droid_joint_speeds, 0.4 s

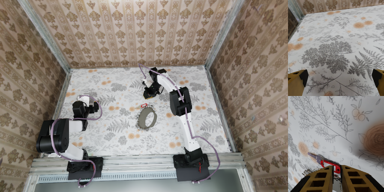R joints 18 141 121 -69 -29 -7, 420 -64 39, -16 46 -88, 41 -77 -48, 12. L joints 1 90 22 41 -2 6, 381 332 73, 89 8 -45, 4 -99 -10, 93. Camera -148 -39 973, 53 -1 -85, -3 -100 -1

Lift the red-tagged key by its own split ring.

[0.01, 0.03, 0.03, -0.04, -0.02, -0.01, 0.88, 0.00, 0.00, 0.00, 0.00, 0.00, 0.00, 0.00]
